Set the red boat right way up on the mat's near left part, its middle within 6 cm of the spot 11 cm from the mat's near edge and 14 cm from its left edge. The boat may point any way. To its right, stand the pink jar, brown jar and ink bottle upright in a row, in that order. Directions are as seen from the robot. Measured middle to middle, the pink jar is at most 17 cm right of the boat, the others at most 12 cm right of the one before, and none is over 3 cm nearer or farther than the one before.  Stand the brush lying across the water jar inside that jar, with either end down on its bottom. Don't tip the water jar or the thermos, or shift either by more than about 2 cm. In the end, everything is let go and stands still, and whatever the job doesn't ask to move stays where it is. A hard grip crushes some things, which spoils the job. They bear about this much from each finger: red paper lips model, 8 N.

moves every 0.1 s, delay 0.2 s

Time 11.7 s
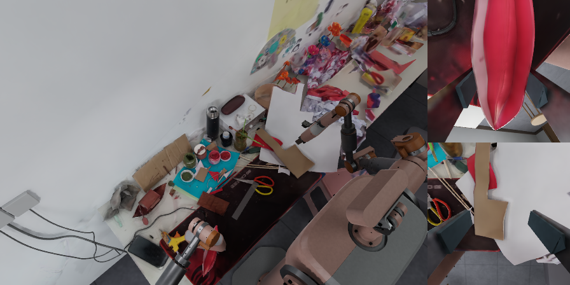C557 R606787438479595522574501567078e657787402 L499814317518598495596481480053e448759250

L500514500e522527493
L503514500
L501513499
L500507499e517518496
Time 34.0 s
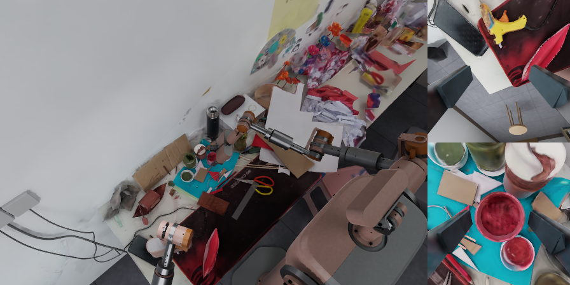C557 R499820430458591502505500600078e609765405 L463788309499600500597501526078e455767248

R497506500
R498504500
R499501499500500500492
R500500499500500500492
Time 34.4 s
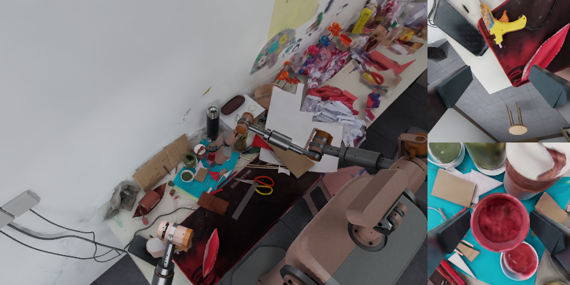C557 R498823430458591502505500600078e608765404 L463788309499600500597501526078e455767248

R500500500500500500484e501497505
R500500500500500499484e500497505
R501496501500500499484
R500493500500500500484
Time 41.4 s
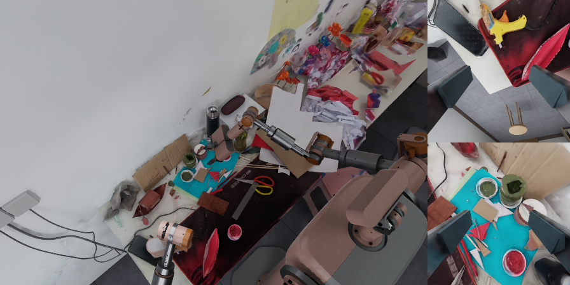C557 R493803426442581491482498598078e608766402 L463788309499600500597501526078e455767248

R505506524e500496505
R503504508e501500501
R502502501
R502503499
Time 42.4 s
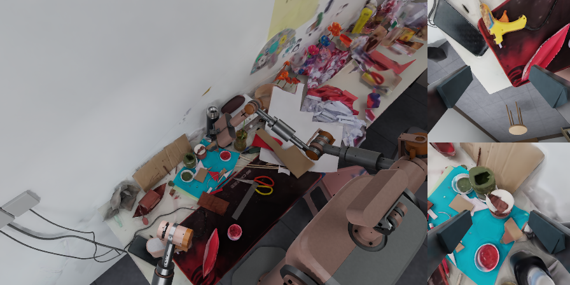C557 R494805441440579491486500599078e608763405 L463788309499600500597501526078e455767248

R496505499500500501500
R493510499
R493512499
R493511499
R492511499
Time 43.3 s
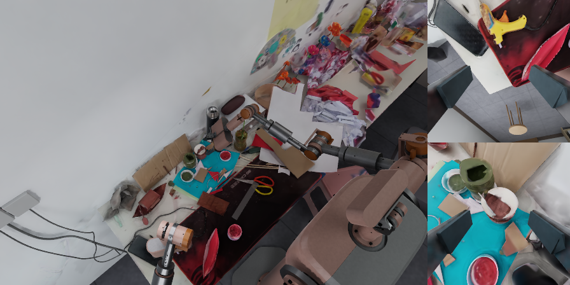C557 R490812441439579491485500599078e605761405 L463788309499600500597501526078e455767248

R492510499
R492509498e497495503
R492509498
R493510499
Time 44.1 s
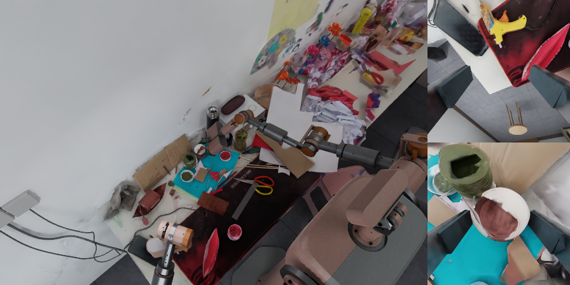C557 R484820440439579491485500599078e601756406 L463788309499600500597501526078e455767248

R495506499
R498502499500500500492
R499500499500500500492e501503499
R500500500500500500484
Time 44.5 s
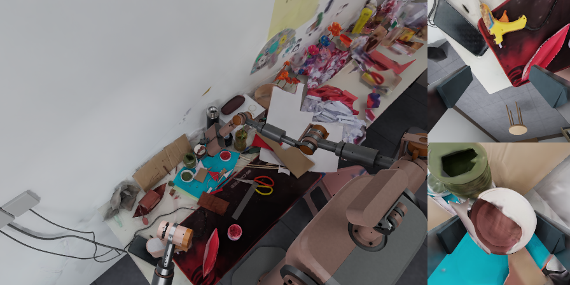C557 R482822440439579491485500599075e598753406 L463788309499600500597501526078e455767248

R500500500500500500484
R500494500500500500484
R500490500500501500492
R501487499501500501492
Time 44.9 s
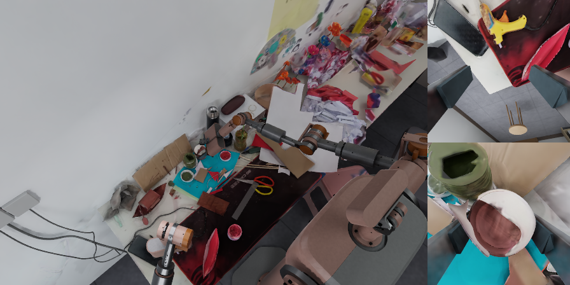C557 R482822440439579491485500599063e599753406 L463788309499600500597501526078e455767248

R502487498501500501492
R504488497
R504487496
R502492498
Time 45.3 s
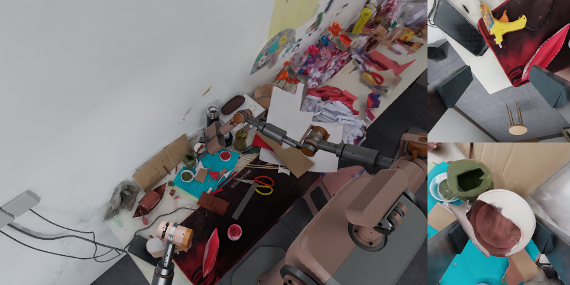C557 R482817439438578492486499599063e600755405 L463788309499600500597501526078e455767248

R500497499
hold
hold
R501499501e500499501
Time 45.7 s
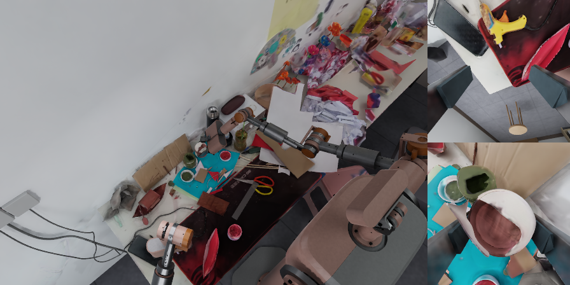C557 R483814438439579492486499599063e602757405 L463788309499600500597501526078e455767248

R502498502e503502501
R504495503502502500490e506507501
R507493503503503500490e511512501
R509492500504502501490e515516501
R511491495505502501490e518518501
R513491487505502501490e521520500
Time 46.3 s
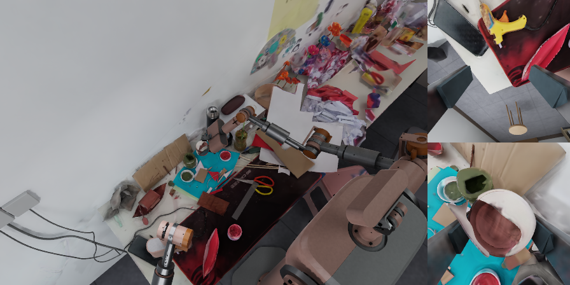C557 R485811440438578496489497599063e605761405 L463788309499600500597501526078e455767248

R515491477505501501490e524521499
R517494466504500501490e526522499
R520496455504498501490e528522498
R524500444503496500490e530522498
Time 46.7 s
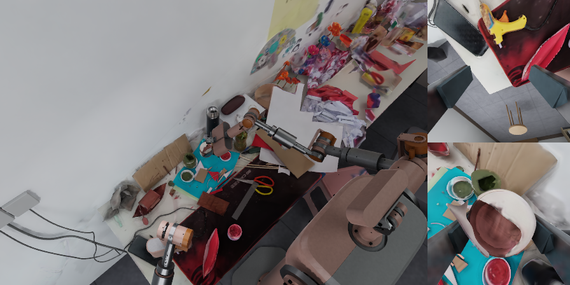C557 R490807433437578503493491599063e614769405 L463788309499600500597501526078e455767248

R529504434502495500490e531521497
R534506425500494500490e533520496
R540509420499493499490e533519496
R544510418498492499490e532516496
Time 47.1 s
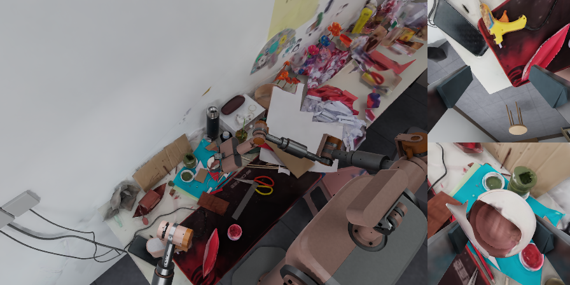C557 R499807413436577503490488599063e624776404 L463788309499600500597501526078e455767248

R548510419498492499490e531515495
R550509423497492498490e529513495
R550508429496492498490e526510496
R547506439496493498490e523508496
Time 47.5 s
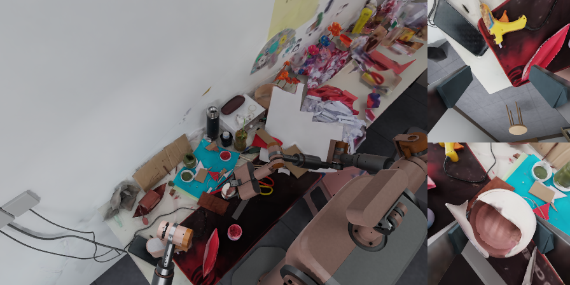C557 R519811376438578493480493598063e638784402 L463788309499600500597501526078e455767248

R540504450497494498490e519506497
R530503464497496499490e514504498
R518502479498498499490e509503499
R508501492e504501499
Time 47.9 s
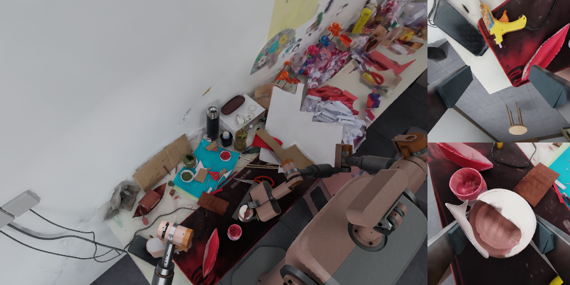C557 R536813353441579484472498596063e646787400 L463788309499600500597501526078e455767248

R502500497
hold
hold
hold
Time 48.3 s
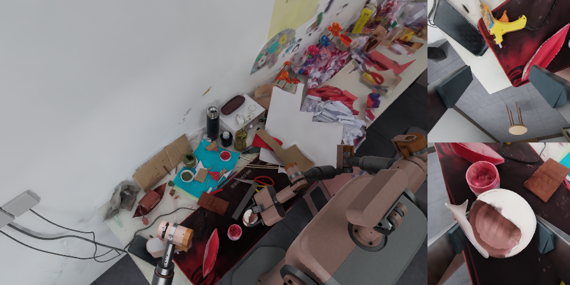C557 R539813350442579482471500596063e648788400 L463788309499600500597501526078e455767248

R500505500
R500510500
R501511499
R501511500500499501490e511506490
R500510500e511507488
R501510500
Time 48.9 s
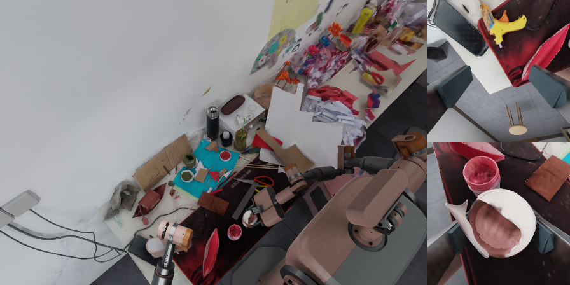C557 R539816349441579482470500595063e650788399 L463788309499600500597501526078e455767248

R501506500500501500515
R500502500500500500515
R500500499500500500507
R500500500e501503493
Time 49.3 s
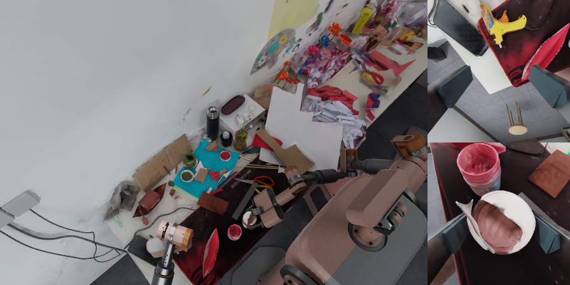C557 R539819349441579482470499595074e653790396 L463788309499600500597501526078e455767248

R498494499e496502492
R496488498
R495486499
R495485499
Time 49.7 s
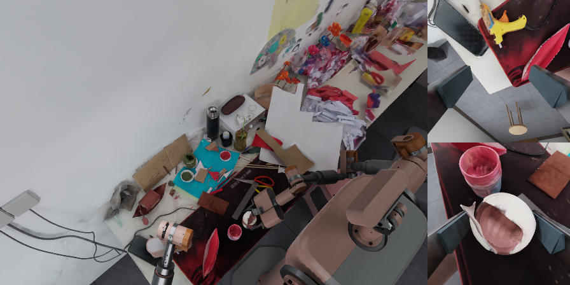C557 R539819349441579482470500595077e653790395 L463788309499600500597501526078e455767248

R496486498
R495486498
R495485498
R495485499
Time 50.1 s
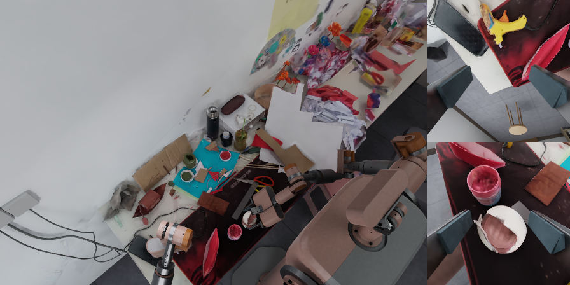C557 R537813348441579482470500596077e648790395 L463788309499600500597501526078e455767248

R495485499
R495486499
R495486498
R495485498
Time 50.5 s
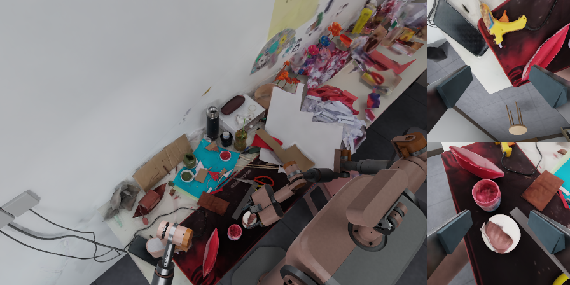C557 R535807348441579482470500596077e643789395 L463788309499600500597501526078e455767248

R495485498
R495485499
R497491499
R499497500
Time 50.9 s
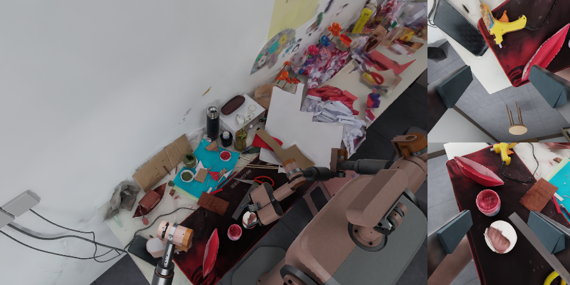C557 R534802347441579482470500596077e638787395 L463788309499600500597501526078e455767248

hold
hold
R496500506500501500500e497499500
R485499523501506499500e493497501
R472498547502512499500e486493503
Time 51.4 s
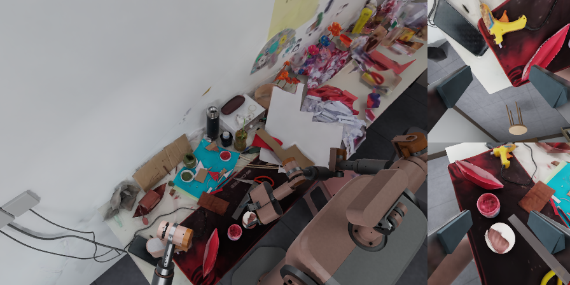C557 R533800347441578482471500596077e636787395 L463788309499600500597501526078e455767248

R462496570503517499500e481490506
R458495589503522498500e477487508
R459492602502525497500e473483509
R465491610501527496500e470480509
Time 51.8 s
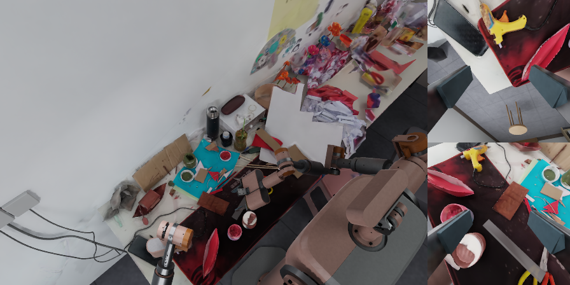C557 R521799369440580496489497599077e630783397 L463788309499600500597501526078e455767248

R474492612499528495500e469477510
R484495607497527495500e469475510
R493498598496526494500e470473509
R501503585494524492500e470472508
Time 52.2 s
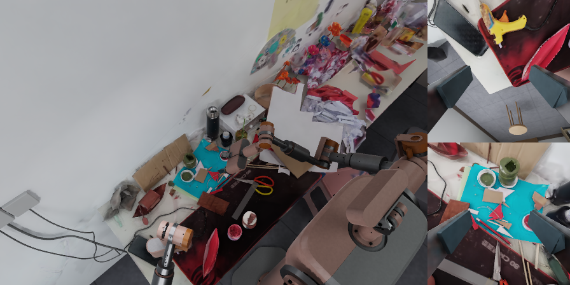C557 R508796414448583519527496596077e618775401 L463788309499600500597501526078e455767248

R506506568493520491500e471471506
R510509552492517491500e475472505
R510511537492514492500e478474504
R509511523492511493500e482477503
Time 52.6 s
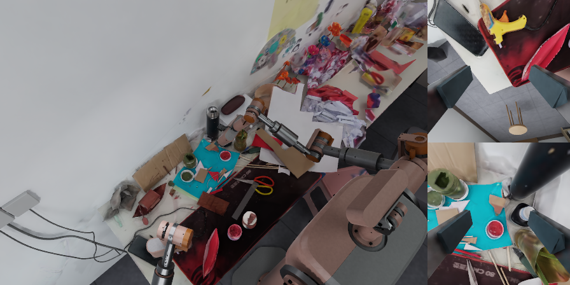C557 R510798447465590526557498582077e607764404 L463788309499600500597501526078e455767248

R508510513493508494500e486481502
R506507506495505495500e489485502
R504505502497502497500e494491501
R501502500e497496500
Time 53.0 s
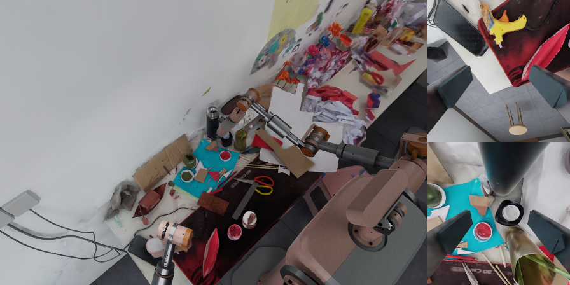C557 R513802457478595521568499573077e600755405 L463788309499600500597501526078e455767248

hold
hold
hold
hold
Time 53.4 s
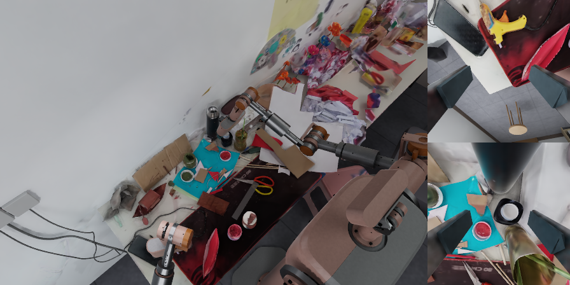C557 R514803457480596520569500572077e599754405 L463788309499600500597501526078e455767248

R503505503500500500492
R505510505499500500492
R506512506499501499484
R507512506500501499484
R505512505500500500484
R504513505500500500485
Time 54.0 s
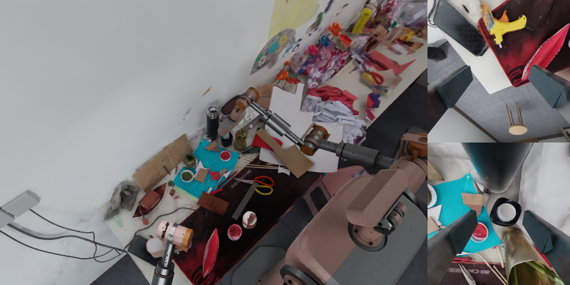C557 R515806459480596519569500572060e600754406 L463788309499600500597501526078e455767248

R502513504500500500492
R500513503
R499513503e502498506
R498513503e502497506
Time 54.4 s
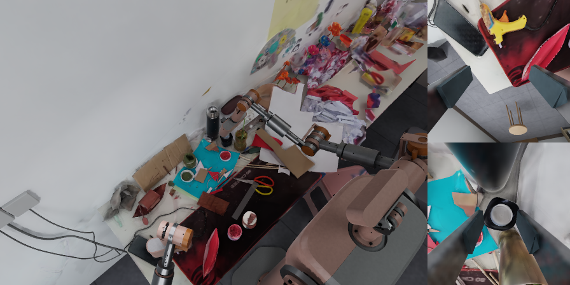C557 R517810461480596520569499572044e601756407 L463788309499600500597501526078e455767248

R500508502500500499492
R500502500500500500492
R500500500500500500484
R500499500500500500484
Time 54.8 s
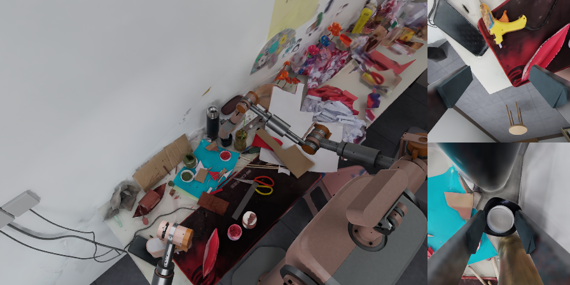C557 R516814462480596519569500572038e602755408 L463788309499600500597501526078e455767248

R500496499500500500484
R500491499500500500492
R499489497500500500492
R498489496500500500492
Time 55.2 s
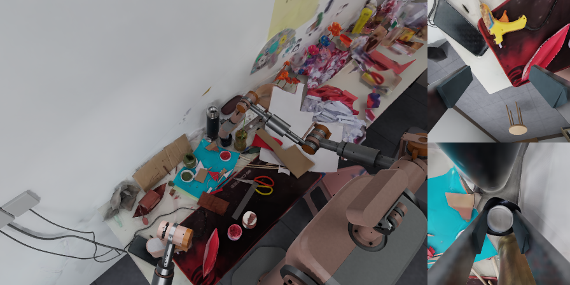C557 R516814462480596519569500572031e602755408 L463788309499600500597501526078e455767248

R497489495
R497488494
R497488494
R497488494
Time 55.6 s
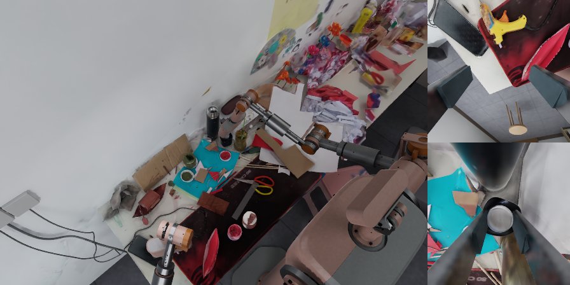C557 R516811460481596518569500572031e601755408 L463788309499600500597501526078e455767248

R496488494
R496489494
R498493496
R499497499e502499504
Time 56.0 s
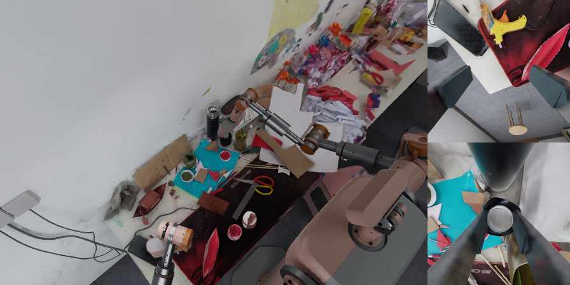C557 R515805457481596518569500572031e600754407 L463788309499600500597501526078e455767248

Re502499505
hold
hold
hold
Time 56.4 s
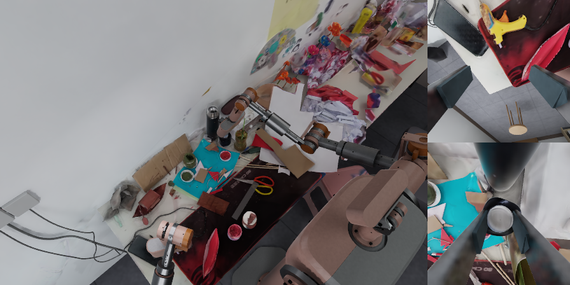C557 R514804456481596519569500572031e600753408 L463788309499600500597501526078e455767248

hold
R500498499e501501500
R498493497501501502490e503503501
R495486493502501504490e506506502
R494480488503501505490e508508503
R493476480504500506490e510509504
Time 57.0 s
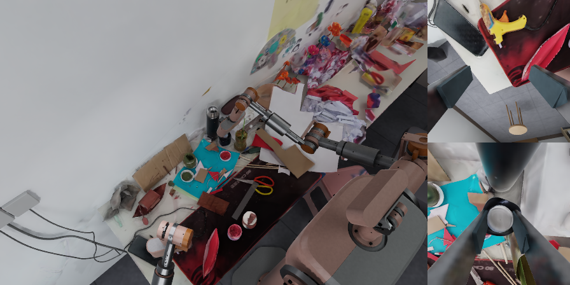C557 R514802455479596520570500571031e601754408 L463788309499600500597501526078e455767248

R493476469504498506490e513511505
R495479456504495506490e515513505
R500484443504493506490e517514505
R508492431503491504490e519515505
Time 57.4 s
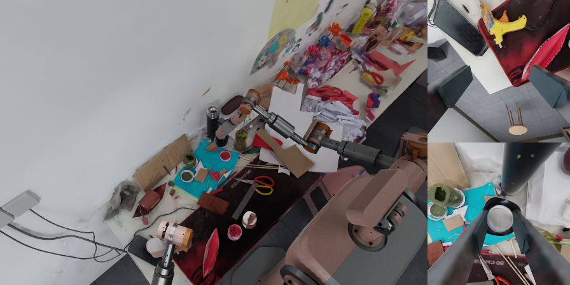C557 R510792445471592524570503572031e605757410 L463788309499600500597501526078e455767248

R517501422502488501490e519514506
R527510416501486499490e519513506
R539519414500485497490e520513506
R549525416499485495490e520512505
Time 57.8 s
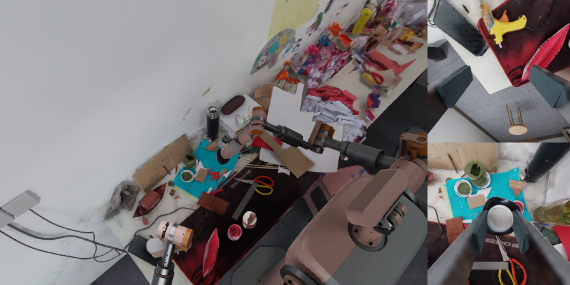C557 R514789416463590522560505580031e612763412 L463788309499600500597501526078e455767248

R557528423499485493490e518511504
R561528433499486492490e517509504
R560525444500488492490e515507504
R554521456500490493490e512506503
